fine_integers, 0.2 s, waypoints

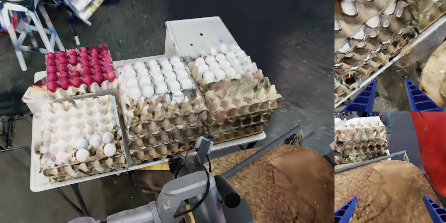R 334 -318 272, 92 26 -29, 26 -97 -3, 103. L 494 169 204, 71 11 -70, -16 -93 -32, 46. Camera 126 224 953, 60 2 -80, 12 -99 6
33438,-31828,27207,-23717,-2905,-17551,10340,49423,16879,20383,-26675,3999,-10801,4635

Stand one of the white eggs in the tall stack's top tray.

33438,-31828,27207,-23717,-2905,-17551,10340,49738,18429,20383,-26846,3190,-10821,4674
